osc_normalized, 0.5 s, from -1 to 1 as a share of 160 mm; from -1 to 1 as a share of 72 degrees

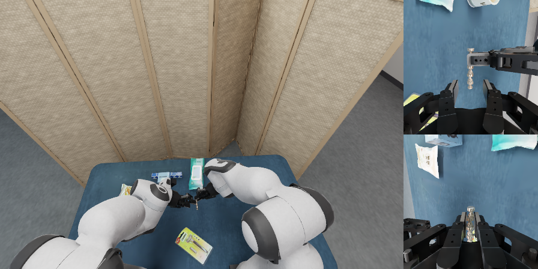R 360 -31 152, -5 68 -73, 2 -73 -68, 11. L 321 13 178, 2 -69 -73, 3 -73 69, 38. Camera -69 -28 1145, 67 -4 -74, -8 -100 -1

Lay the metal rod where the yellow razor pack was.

[0.000, 0.000, 0.000, 0.000, 0.000, 0.000, 1.00, 0.006, -0.109, -0.113, 0.000, 0.000, 0.000, 0.11]
